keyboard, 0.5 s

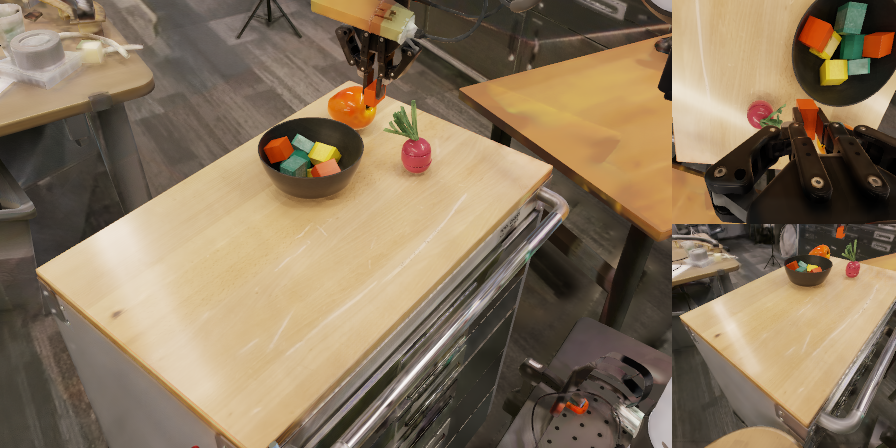R 57 521 902, -4 100 1, -86 -5 50, 19. Camera 686, 0 66 75, 100 0 0

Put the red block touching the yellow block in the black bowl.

> a40 f34 s5 e7 x18
